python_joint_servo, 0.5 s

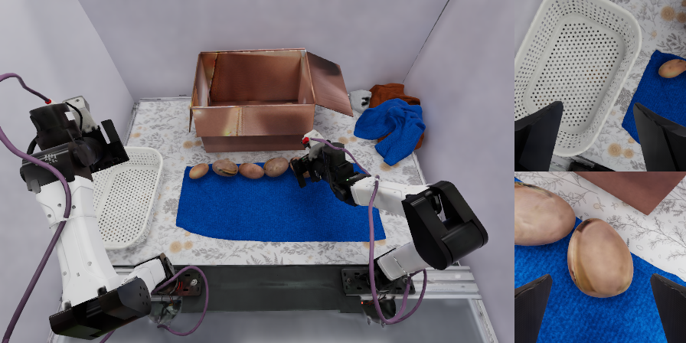R joints 26 88 37 19 -2 -7, 360 -130 73, 75 40 -53, 52 -85 10, 92. L joints 23 64 83 -62 0 0, 249 411 303, 68 29 -68, 39 -92 0, 69. Camera -126 23 852, 51 2 -86, 0 -100 -2
right.servo_j([0.450, 1.544, 0.645, 0.333, -0.040, -0.129])
right.gripper.move(0.092)
left.servo_j([0.394, 1.117, 1.454, -1.084, -0.005, 0.003])
left.gripper.move(0.069)

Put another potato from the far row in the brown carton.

right.servo_j([0.457, 1.792, 0.663, 0.591, -0.030, -0.130])
